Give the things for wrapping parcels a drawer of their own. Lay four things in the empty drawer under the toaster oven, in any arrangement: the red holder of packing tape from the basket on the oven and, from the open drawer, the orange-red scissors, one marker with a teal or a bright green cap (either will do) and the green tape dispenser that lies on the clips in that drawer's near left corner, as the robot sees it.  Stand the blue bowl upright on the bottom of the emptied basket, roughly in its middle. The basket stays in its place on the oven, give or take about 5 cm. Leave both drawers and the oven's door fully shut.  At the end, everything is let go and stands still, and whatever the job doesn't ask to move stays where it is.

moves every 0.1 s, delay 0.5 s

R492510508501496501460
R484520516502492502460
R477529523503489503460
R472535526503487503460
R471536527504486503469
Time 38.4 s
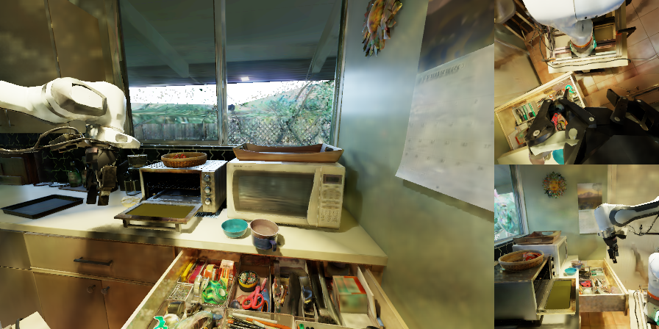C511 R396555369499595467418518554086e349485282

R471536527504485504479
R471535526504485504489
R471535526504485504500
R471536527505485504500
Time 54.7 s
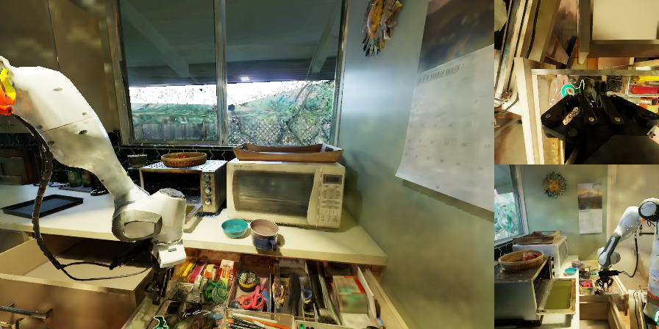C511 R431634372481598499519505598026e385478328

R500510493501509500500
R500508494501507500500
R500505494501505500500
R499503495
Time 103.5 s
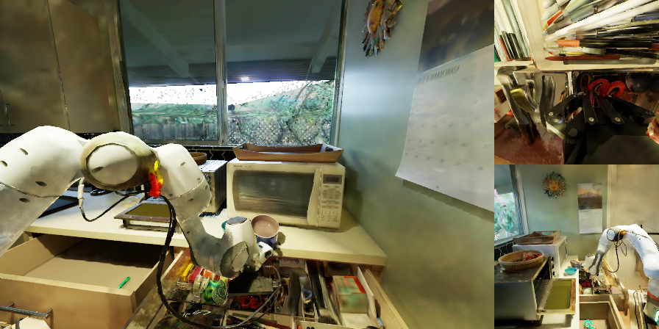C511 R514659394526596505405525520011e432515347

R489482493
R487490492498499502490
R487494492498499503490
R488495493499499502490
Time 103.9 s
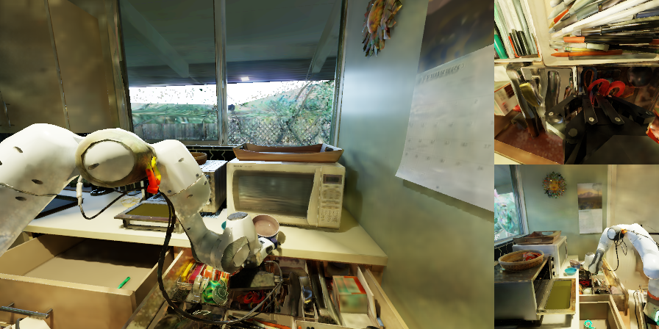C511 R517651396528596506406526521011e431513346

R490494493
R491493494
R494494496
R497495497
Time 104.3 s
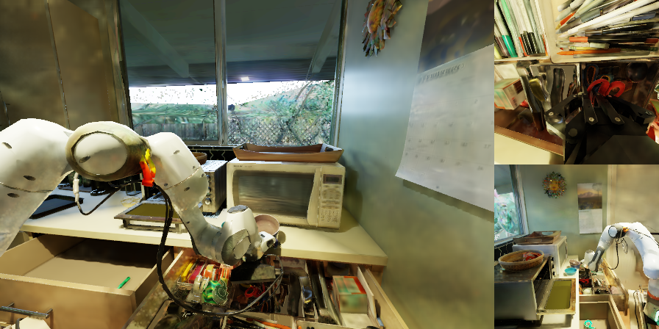C511 R517649395528596506406526521011e430510345

R499498499
hold
R501502501
R501503502
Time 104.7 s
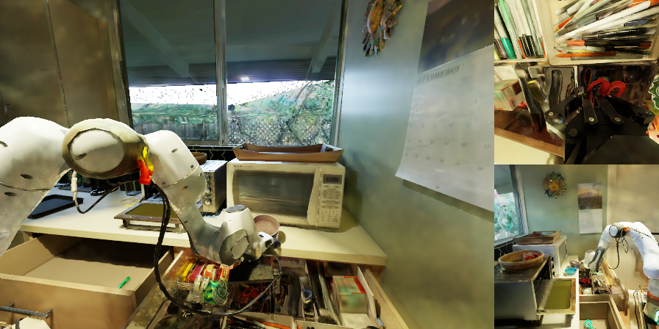C511 R515648394527596505405525520011e429509344

R501502502
R502502502
R502502502
R502502501
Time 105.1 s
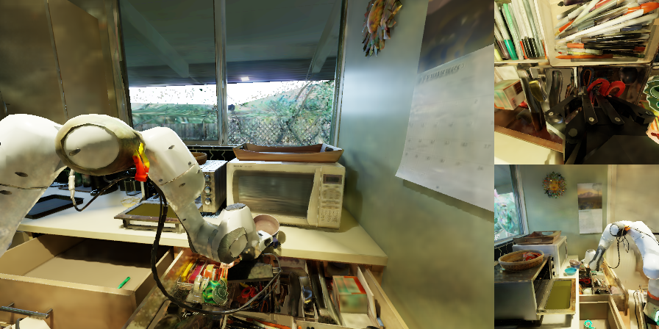C511 R514647393527596505405525520011e428507343

R502502501
R502502501
R502502501
R502502501
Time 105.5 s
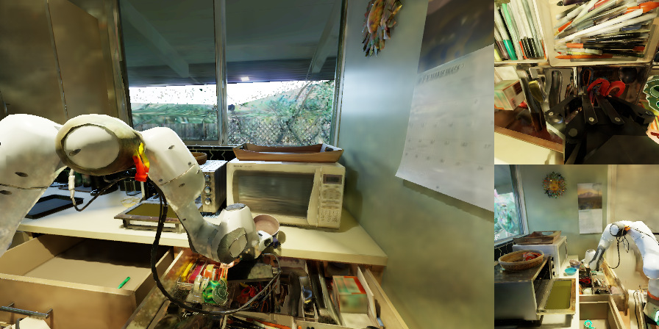C511 R514647393526596505405525520011e428508343

R502502502
R502501502
R502501502
R502500502
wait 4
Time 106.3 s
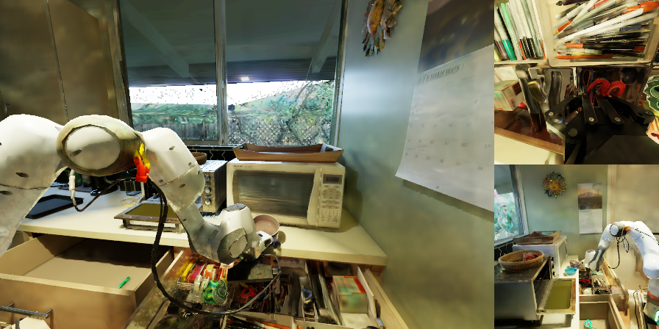C511 R514647393526596505405525520011e428508343

R494488485499499500490
R490476471498499499490
R484462453497499498490
R478450439496500498490
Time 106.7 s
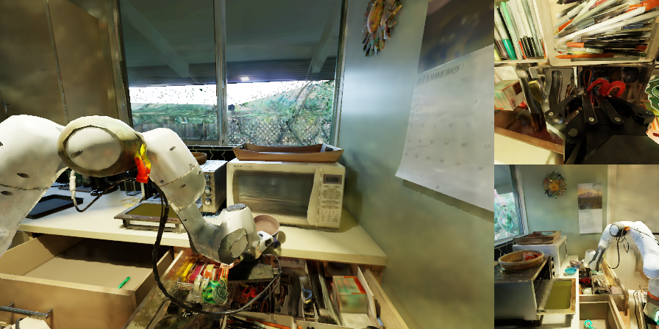C511 R514647394526596505405525520011e428508343

R478456449497500498490
R471458457497499498490
R464463465497499498490
R455467475497499498490
R449468481497499498490
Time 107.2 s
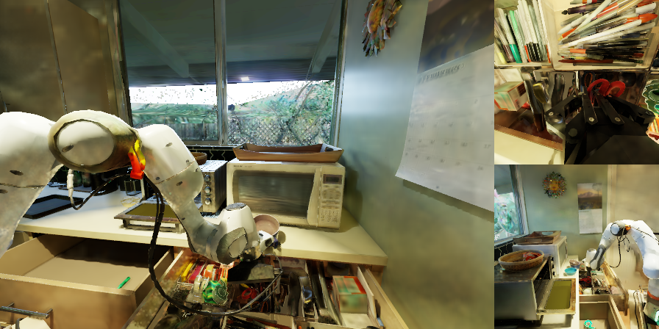C511 R514642386527596504405526519011e425503340

R445470489497500497490
R442471496497500497490
R441473499498501497490
R442473499498501497490
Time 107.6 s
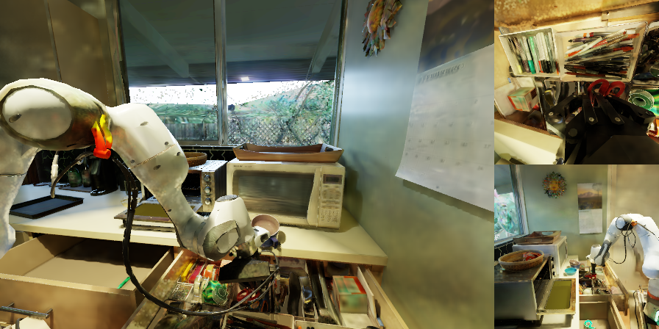C511 R507632376529596501406528518011e416493335

R443473497497502498490
R444473495497502498490
R445473494497502497490
R445474495497502497490
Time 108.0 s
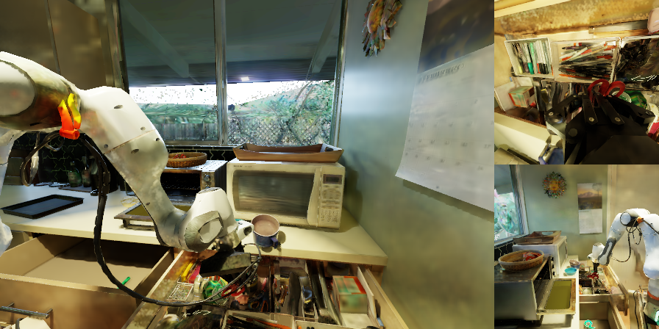C511 R495627377530595499406530515011e407487333

R445476495497502497490
R444477496497502497490
R445478496497502496490
R445479496497502496490
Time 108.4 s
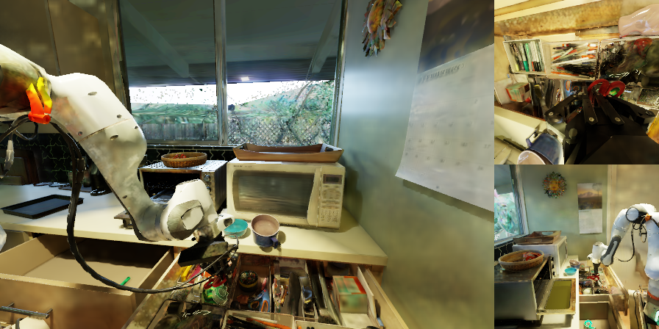C511 R481622379531595498406531514011e396482331

R446481495497501496490
R446482495497501496490
R447484496497502496490
R447485496497502496490
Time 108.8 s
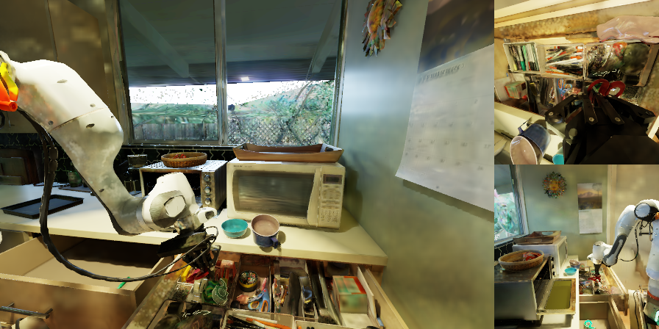C511 R467617381532595495406532513011e385478326

R447487497498502496490
R447488497498502496490
R447489496498503496490
R448489496498503496490
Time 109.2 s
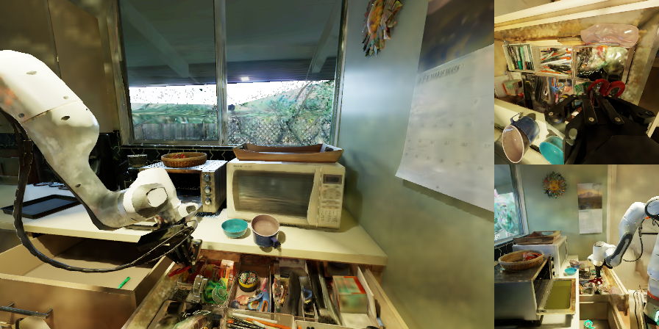C511 R452614383534594493407534511011e375476321

R449489497498503495490
R451489497499502495490
R451490497499502495490
R452491497499502496490
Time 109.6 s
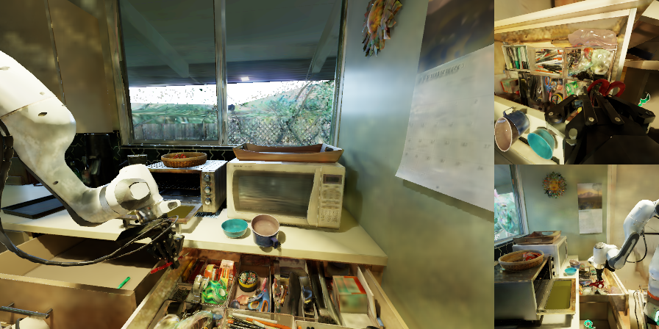C511 R437613385535593490407536510011e367476316

R453491497499502496490
R453492498499502497490
R454493498500503498490
R454495499500503498490
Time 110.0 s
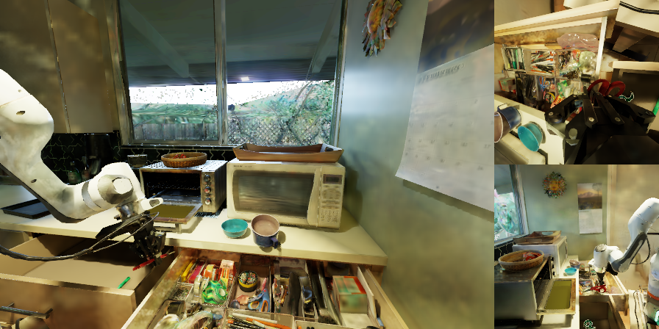C511 R421611387537592488408538508011e361476311

R455496499501503499490
R455497500501502500490
R455497501502503501490
R456498502502503502490
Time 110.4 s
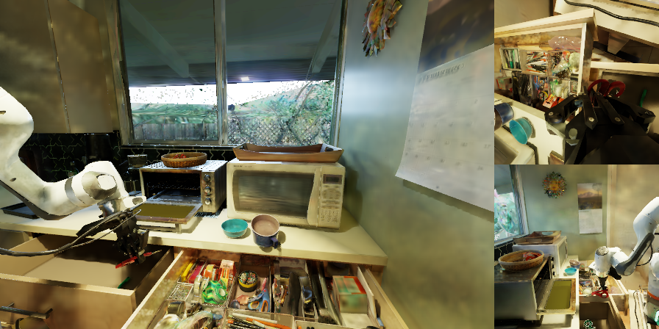C511 R404611388537592486408538507011e358477307

R456499503503503503490e505500491
R455500504503503504490
R454502504503503505490
R454504505503503506490
